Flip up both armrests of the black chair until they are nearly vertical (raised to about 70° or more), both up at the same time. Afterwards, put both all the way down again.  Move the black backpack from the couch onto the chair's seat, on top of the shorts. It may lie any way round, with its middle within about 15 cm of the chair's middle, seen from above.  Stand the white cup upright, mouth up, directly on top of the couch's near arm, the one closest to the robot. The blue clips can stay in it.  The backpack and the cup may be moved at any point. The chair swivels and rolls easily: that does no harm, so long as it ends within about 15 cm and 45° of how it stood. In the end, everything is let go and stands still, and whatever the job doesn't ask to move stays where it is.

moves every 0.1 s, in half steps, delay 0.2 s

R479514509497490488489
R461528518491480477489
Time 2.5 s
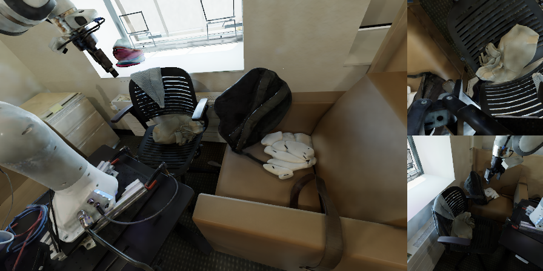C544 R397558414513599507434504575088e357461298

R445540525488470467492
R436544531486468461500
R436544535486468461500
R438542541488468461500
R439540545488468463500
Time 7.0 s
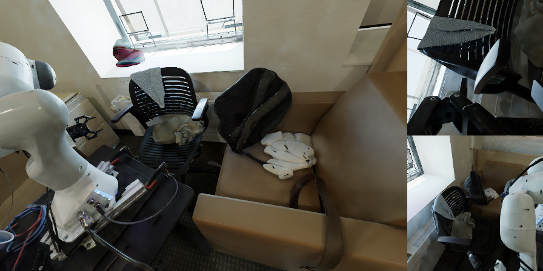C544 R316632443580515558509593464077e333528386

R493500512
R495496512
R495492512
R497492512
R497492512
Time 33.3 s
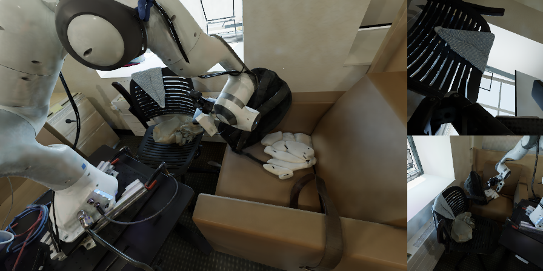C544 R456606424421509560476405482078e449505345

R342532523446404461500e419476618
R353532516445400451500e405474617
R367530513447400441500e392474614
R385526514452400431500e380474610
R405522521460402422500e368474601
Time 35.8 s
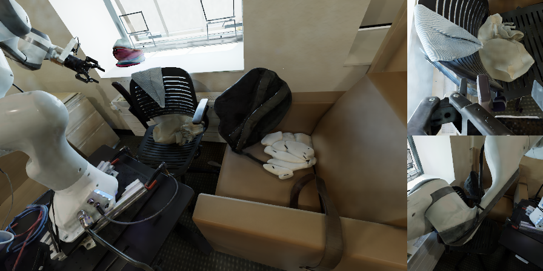C544 R337581481569572506469537412078e351492382

R505490520510500501500
R505490520510500501500
R503492516508500500500
R500494508
R498496502
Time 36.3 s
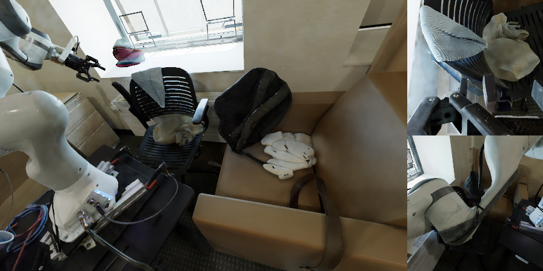C544 R338581483569572509469540413078e351492382

R496496498
hold
hold
hold
R502502498
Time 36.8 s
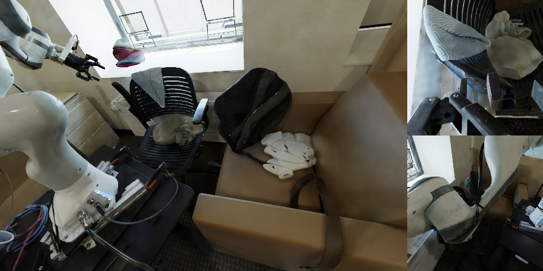C544 R337580484569572510469541414078e352492382

R502502498
R502502498
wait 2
R509540511500500504500
R517580525500500508500
R522608535499500510500
R524624539500500508500
R520618537
R514606537
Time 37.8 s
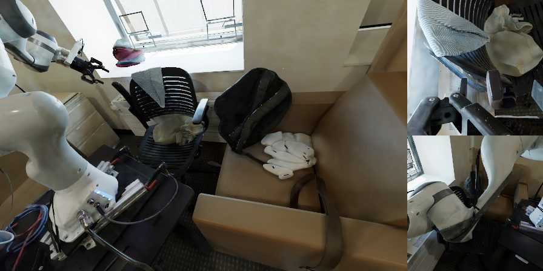C544 R340591486566575509468539414078e353496385

R508592538
R506584540
R502558536510506501500
R500536530514512501500
R499516526518516503460
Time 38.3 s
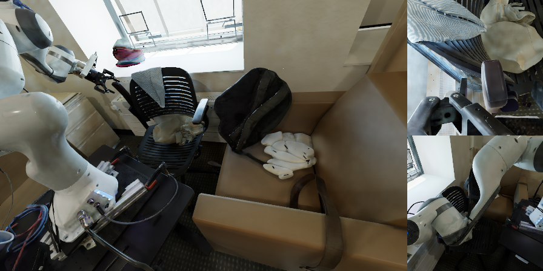C544 R344608489565575509467538414078e353504389

R495506522518518503460
R495502520518516501460
R495504518516514501460
R494508508524518501460
R492508498534522500460
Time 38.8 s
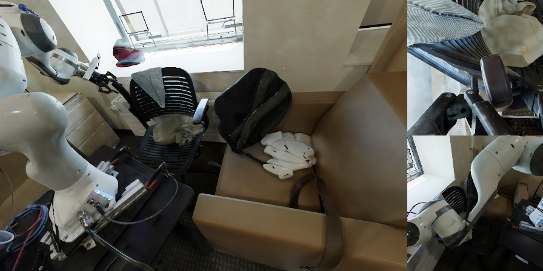C544 R344609491565576509458545421043e353505390

R489514477542522498466
R486518461552520497467
R483524443558516497465
R480530433562512497464
R478538429564508498463
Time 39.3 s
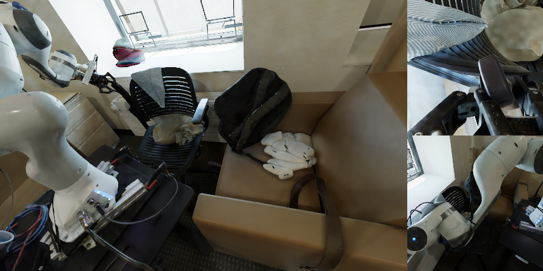C544 R344609488568571517454561435037e351502387

R478542429564506498463
R478546433564504500490
R479550437562502499490
R481552441562502499490
R483556447562502501490
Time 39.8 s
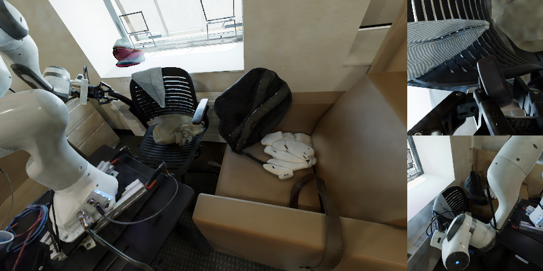C544 R341615476573556538458582461037e344496381

R485558453562502499490
R486562459562502499490
R488566465564504498490
R490570471564504498490
R491572477566504496490
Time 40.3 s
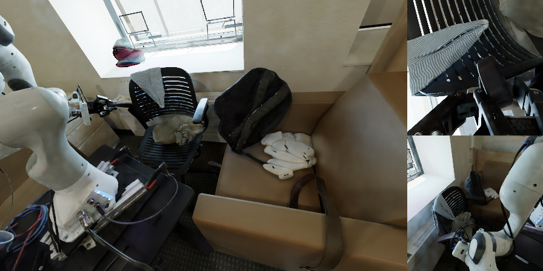C544 R338624465574539554461591488037e334500376

R493574484566504496490
R494578492566504496490
R494578498568504496490
R496578504568504496490
R495578510570504498490
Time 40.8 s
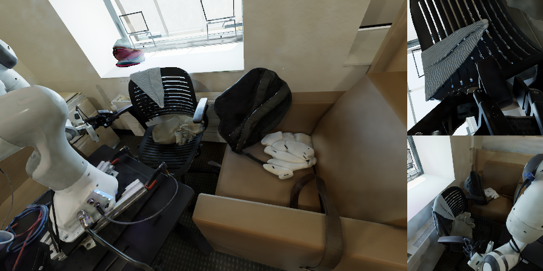C544 R337635457576516563466592517037e322517374

R497558516554504501490
R499538520540504502490
R501518524522502501540
R503504526508502498540
R503496526489502489540
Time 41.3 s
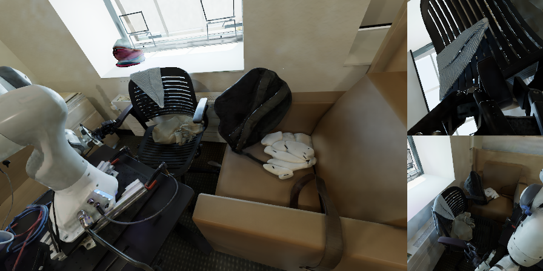C544 R336645455576499565469587538037e317536372

R501494520469502476532
R463498486471502478522
R424496456481502485513
R401474434490502491500
R394448422494504494500
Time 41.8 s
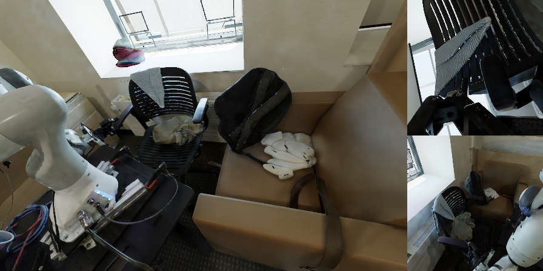C544 R335645456576499565476592529077e316536370

R427404440496506494500
R466368464496506496500
R513346481490508497462
R549336483486508499462
R578338472478508501465
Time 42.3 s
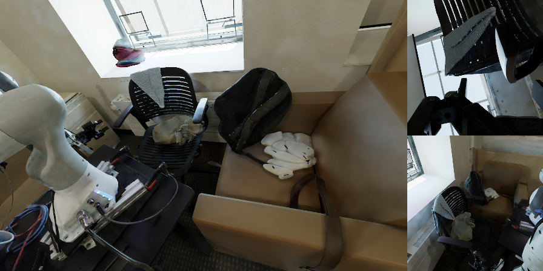C544 R319632447575498567477593529074e313526365

R594348461472506502476
R603358452468504504486
R607364448466502504500
R605366448466500506500
R603366450466498506500
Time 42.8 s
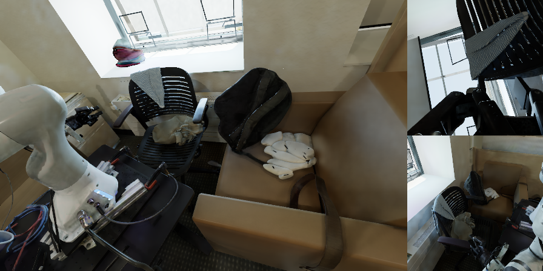C544 R332606443577505563477595519039e323498362

R572400462472496504500
R545436474480496505500
R519468485488496501500
R506490492492496500500
R500500498494496498500
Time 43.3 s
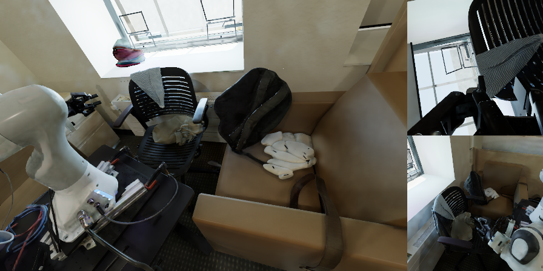C544 R345590437577516562474596507039e338476355

R498500504494498500500
R498496506
R498494506
R500494506
R500496504
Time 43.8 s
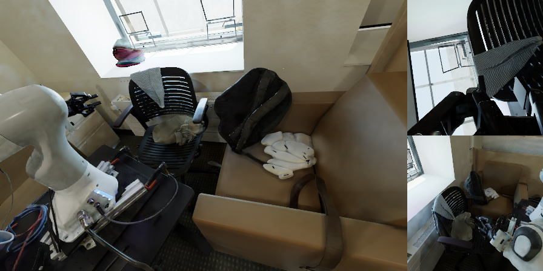C544 R345590436576517563475597504039e339474354

R500498504
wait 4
R500502498e496502502
R502504492496502498500e496502500
R507508482490506495500e498500498
R514512469484508493500e498500496
R521518451476514493500e500498494
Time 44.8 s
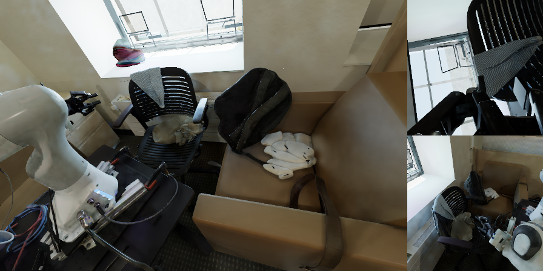C544 R345589437576518563475597503039e340474354

R526524435470518492500e501494490
R529526419462520492500e503492488
R529526405456520492500e505488484
R530526393452522491500e507486480
R529524381446522491500e509484476
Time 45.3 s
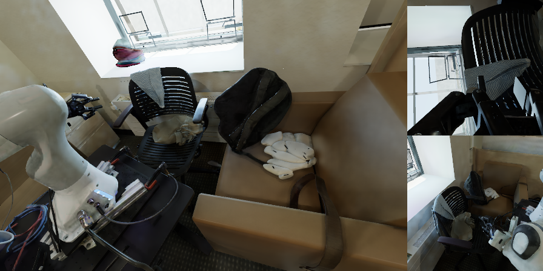C544 R349594428582525551480597486039e340473353

R527526371440522493500e509482474
R524526361436522496500e512480473
R520526353432522498500e514478473
R515522347428522502500e516478471
R509520340426522506500e518478471
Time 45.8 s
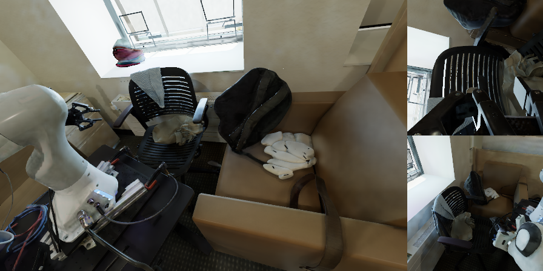C544 R354600407589536528480586453039e341472351

R501520334423522510500e518478471
R495516331421520516500e520478469
R487514329421520520500e520478469
R477510328420518526500e522476469
R469506328422518530500e522478469
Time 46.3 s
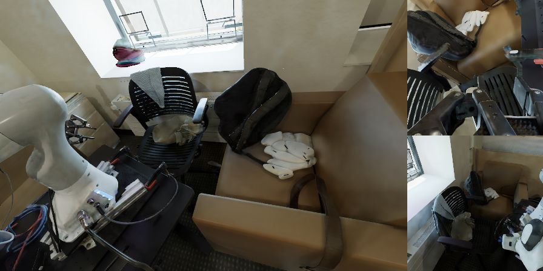C544 R353605379588548495467552421039e343469347

R461502332424518536500e524478469
R455498335428516540500e524478469
R447496341431516544500e524478469
R440492348435516548500e526478469
R436488354439516553500e526480469
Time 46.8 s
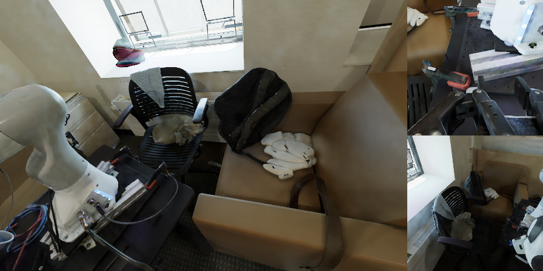C544 R345608351573555461453499412039e346466343

R431484364443516555500e526480469
R429482374449516557500e526480469
R426480384453516557500e526482471
R426478394459516558500e524482471
R425476404465516558500e524484473
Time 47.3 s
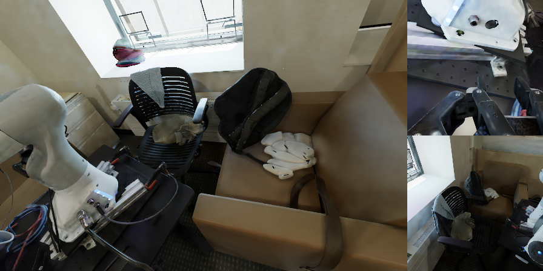C544 R330606328548558434456450425039e349464340

R427476414469516556500e526484473
R428474424475516555500e525486475
R432476434479516551500e523486477
R435476442483516549500e523488477
R439476447485516545500e521488479
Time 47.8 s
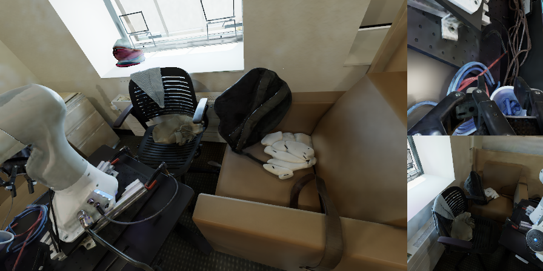C544 R316603315520556419476423441039e351462336

R445478453488516541500e519490481
R452480459490514537500e519490481
R458482466494514532500e517492483
R464484470495512526500e517492483
R469484474497510520500e515492485
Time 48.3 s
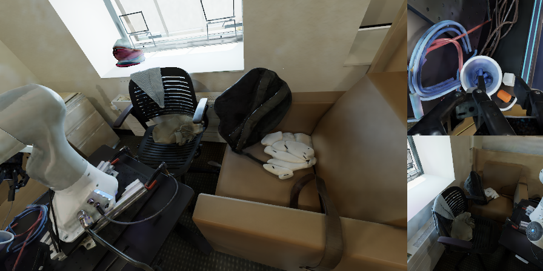C544 R305600309499552415495415448039e354460334

R477486477497510516500e513494487
R485488479497508510500e511494489
R491490479498506504500e509496490
R495492482498506500500
R495494482496506498500
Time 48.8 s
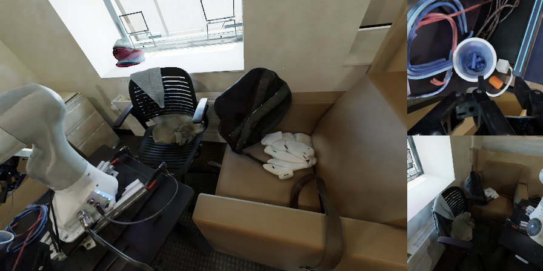C544 R301599308490551415504415448039e355460333

R497494482496506498500
R497494482496506498500
R499496484
R499496488
R500496494
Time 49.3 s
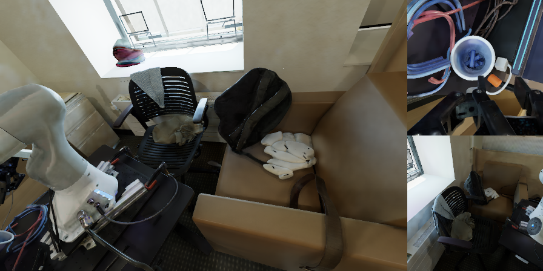C544 R301599307489550414503414449039e355460333

hold
hold
hold
hold
hold
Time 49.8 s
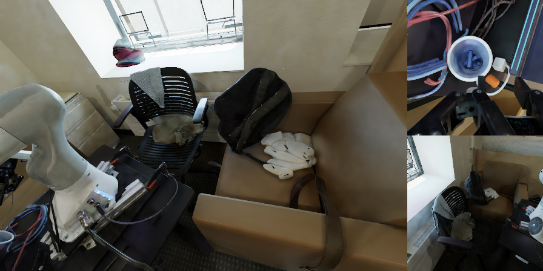C544 R301598306488550414503414449039e356459332

R497516476
R499532450500498500500
R500544434
R502556420500494500500
R501564418498494502500
